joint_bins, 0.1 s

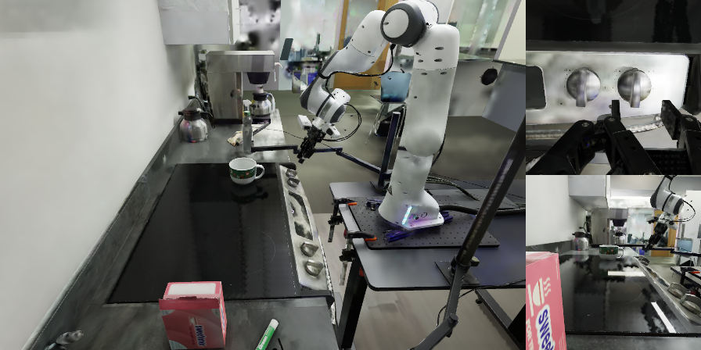R joints -28 6 -19 -149 76 157 61, 331 -332 80, 47 2 -88, 3 -100 0, 42. Camera 533 835 670, -2 -86 -50, -100 2 0

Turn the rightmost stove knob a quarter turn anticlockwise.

129 128 127 128 128 128 128 127
